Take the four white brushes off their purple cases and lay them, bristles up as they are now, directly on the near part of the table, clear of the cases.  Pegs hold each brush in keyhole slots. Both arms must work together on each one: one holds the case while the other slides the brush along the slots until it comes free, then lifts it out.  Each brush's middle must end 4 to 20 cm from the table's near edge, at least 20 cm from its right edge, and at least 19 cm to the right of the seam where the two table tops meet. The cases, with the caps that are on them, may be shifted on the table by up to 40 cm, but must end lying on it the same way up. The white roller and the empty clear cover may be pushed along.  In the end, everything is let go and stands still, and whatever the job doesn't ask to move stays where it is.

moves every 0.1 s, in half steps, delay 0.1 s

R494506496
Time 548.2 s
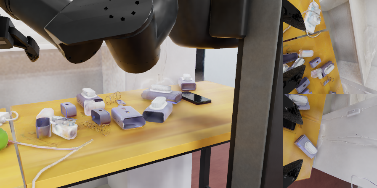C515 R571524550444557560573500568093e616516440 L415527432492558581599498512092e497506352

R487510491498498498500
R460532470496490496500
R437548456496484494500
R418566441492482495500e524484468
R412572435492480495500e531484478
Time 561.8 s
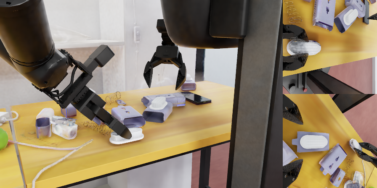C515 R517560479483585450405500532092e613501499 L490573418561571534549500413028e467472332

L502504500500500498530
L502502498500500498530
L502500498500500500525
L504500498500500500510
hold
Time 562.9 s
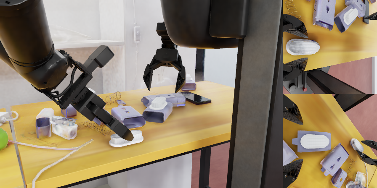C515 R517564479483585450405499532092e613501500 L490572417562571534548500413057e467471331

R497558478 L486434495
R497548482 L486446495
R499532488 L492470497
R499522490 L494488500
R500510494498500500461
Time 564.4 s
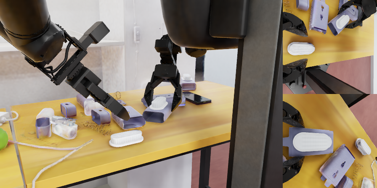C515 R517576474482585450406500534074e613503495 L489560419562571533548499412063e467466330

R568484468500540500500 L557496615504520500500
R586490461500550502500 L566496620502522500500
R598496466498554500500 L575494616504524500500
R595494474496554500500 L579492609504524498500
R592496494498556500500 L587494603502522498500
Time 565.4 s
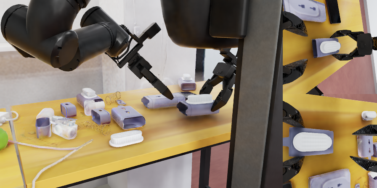C515 R555574475448584486474500596074e660474475 L526560469570571511517499401064e458509379

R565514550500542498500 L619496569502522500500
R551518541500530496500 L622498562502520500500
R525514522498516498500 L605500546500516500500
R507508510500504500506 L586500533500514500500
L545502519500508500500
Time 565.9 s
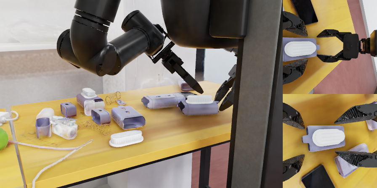C515 R567577485447585501501500600070e665465470 L554559483571570501501500400064e472517405

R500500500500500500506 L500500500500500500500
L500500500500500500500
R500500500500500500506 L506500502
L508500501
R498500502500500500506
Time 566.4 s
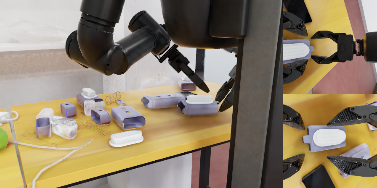C515 R567577485448585500501500600066e665465470 L558559485572570499499500400064e475518408

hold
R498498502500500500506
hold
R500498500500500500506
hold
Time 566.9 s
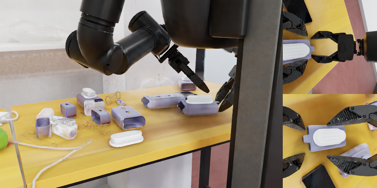C515 R567577485448585501501500600061e665465470 L558559485572570499499500400064e475518409

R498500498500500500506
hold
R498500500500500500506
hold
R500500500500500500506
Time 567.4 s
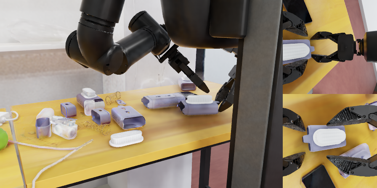C515 R567577485448585501501500600057e665465471 L558559485572570499499500400064e475518409

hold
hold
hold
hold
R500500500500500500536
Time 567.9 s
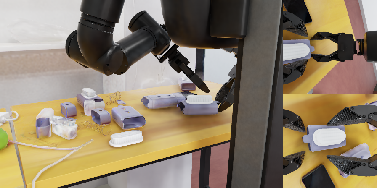C515 R567577485448585501501500600054e665465471 L558559485572570499499500400064e475518408

R500500500500500500536
R490498497500498502527 L482500495500496500500
R482498495500496502511 L463500490500490502500
R461498492500490500500 L447502483500486502500
R445498489500486502500 L441502480500484500500e463492446
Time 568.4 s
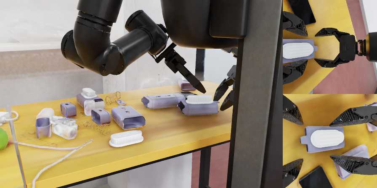C515 R565577484448585499499501600089e664467471 L553559484571571502503500400064e473518406

R441494494502488504500 L459504487500490500500e472492466
R456496497502492502500 L482502493
R472496498500494502464
R488496501500498502464
R498500502500500500470
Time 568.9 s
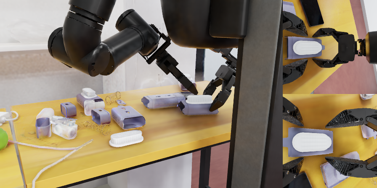C515 R555577482447585495491500600079e660476472 L547560482570571506508501400064e469517399

R500502502500500500480
R500500502500500500480
R500500500500500500480
hold
L504506500500498500489
L508512501500498500489
L514520499498500500491
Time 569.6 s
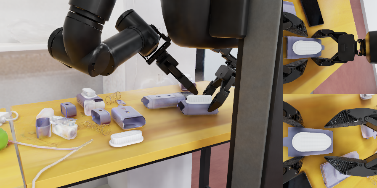C515 R555577482447585495491500600074e660476472 L547560482570571507509501400060e469517399

L520524501
L518524501500500500490
L516520499500500500491
L512514497498500500493
L510508499
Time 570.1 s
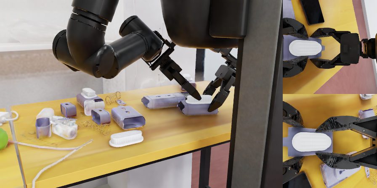C515 R555577482447585495491500600074e660476472 L550565482570571507510500400047e471518399

L506506500500500500468
L504504500500500500469
L502502498500500500476
L502502498500500500487
L502502500500500500487
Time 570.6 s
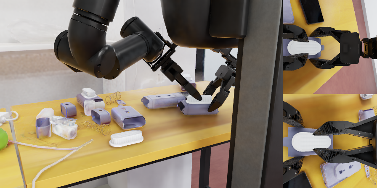C515 R555577482447585495491500600074e660476472 L551565482571570507510500400027e472518400

L502502500500500500487
L504502500
L506500500
L514500501
L518500501
L514500501
L508500501
L502496502
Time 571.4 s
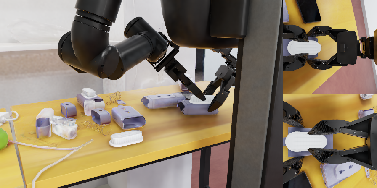C515 R555577482447585495491500600074e660476472 L554565482571570507510500400027e473518400

L500494500
L498496500
L500496500
hold
L498496502e492498506
L498496502e490498507
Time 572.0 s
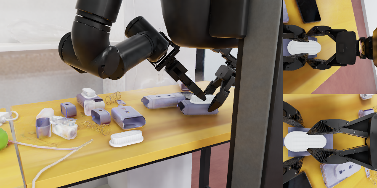C515 R555577482447585495491500600074e660476472 L554565482571570507510500400028e474518400

hold
hold
hold
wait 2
L498496500
L500492500
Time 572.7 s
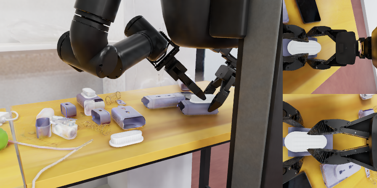C515 R555577482447585495491500600074e660476472 L554565482571570507510500400028e473518401

L500490500
L500492500
L500494502
hold
hold
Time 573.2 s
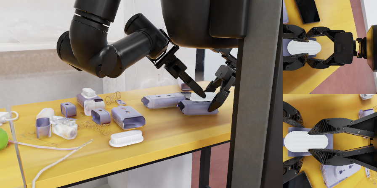C515 R555577482447585495491500600074e660476472 L554563482571570507510500400028e472518401

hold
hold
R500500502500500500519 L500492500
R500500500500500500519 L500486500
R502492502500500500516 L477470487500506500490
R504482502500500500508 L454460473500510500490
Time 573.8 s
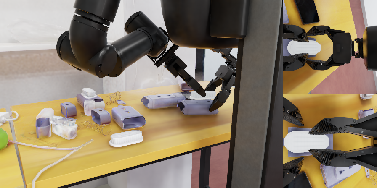C515 R555577482447585495491500600084e660476472 L554562482571570507510500400028e472518401

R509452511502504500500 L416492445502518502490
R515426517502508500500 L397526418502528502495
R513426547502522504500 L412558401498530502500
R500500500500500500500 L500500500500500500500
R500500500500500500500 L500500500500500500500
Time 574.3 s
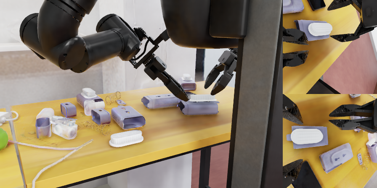C515 R557564486445584499499500600092e664466474 L537562467570571493491500400015e457511392

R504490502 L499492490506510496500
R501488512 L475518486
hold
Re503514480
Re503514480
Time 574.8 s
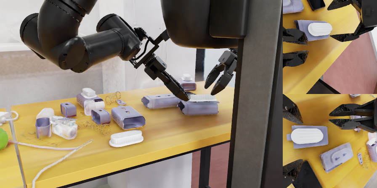C515 R557564486446584499499500600092e663464476 L537562466571570493488502401015e457511392

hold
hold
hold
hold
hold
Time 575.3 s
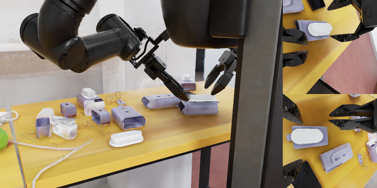C515 R557564486445584499499500600092e664466474 L537562466571570493488502401015e457511392

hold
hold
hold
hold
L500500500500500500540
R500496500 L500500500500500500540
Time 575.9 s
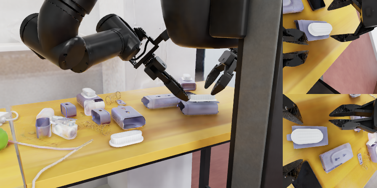C515 R557564486446584499499500600092e664466473 L537562466571570493488502401019e457511392

R502488508500504500500 L506500506498498500539
R503482514500508500500 L511498511498496500521
R501484544500524504500 L524494527494490500509
R499486572500538506500 L532492538490486501500
R500494594502548506500 L541490544486486499500
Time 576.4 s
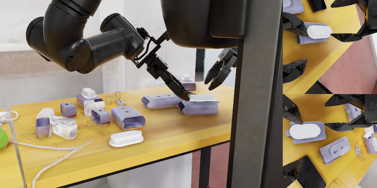C515 R557560492444583506511501599092e664468469 L540561469571570494494497400061e460513395

R495494607504554506500 L541490546482484499500
R495498609502554508500 L541490548482484501500
R489496607505552510500 L541490546484486501500
R493498609504554506500 L532498532490492501500
R489496605504554508500 L523508523494494500500
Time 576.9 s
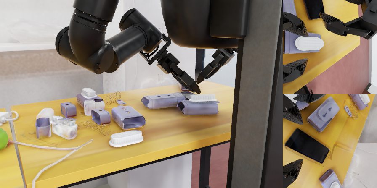C515 R557560519450580534556499583092e656487457 L549560480572569493508482402061e471517407

R487494609506552508500e402604474 L513518511
R490500603504552506500e389600481 L510518505
R487496605506554508500 L506518502498502500487e495496508
R489496605506552508500 L508516499498502500487e493496510
R488498601506552506500 L500512502500500502490
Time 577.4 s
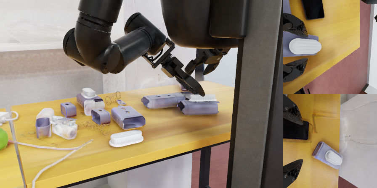C515 R556560546470575559589499546092e631510453 L553563482573568492509478403056e473517410

R490500601506552504500 L500508500
R484500595504550504500 L500504500
R488500593506548504500
R486498567504534504500e449504545 L502502500502500500464
R490502539500520502500e485496541 L502502500502500500464
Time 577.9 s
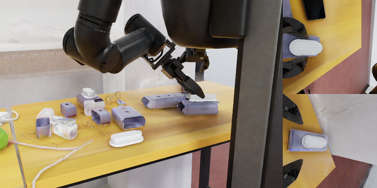C515 R555559571498571570600500502092e604520459 L553565482572569492510479403046e473517411

R497504520500508498500 L500502498500500500472e488494507
R498502506 L500500498500500502487e489494509
L496502500500502502487
L500502500500500500487
L500500502
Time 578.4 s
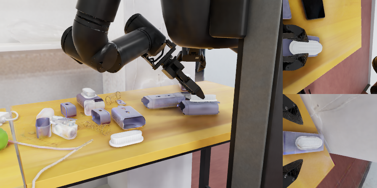C515 R554559574503571570600500496092e601519464 L553565482572569492509479403028e472516411

hold
hold
hold
hold
hold
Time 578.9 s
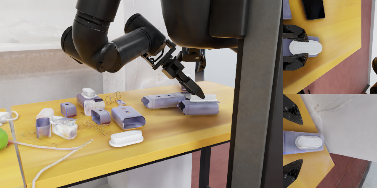C515 R555559574503571570600500496092e602519464 L553565482572569492510479403028e472516412

R500518504
R503536510 L498498500
R505556514e529494514 L498492502
R505566518e531492520 L500486502
R505560514 L502480504
R501548512 L502478504
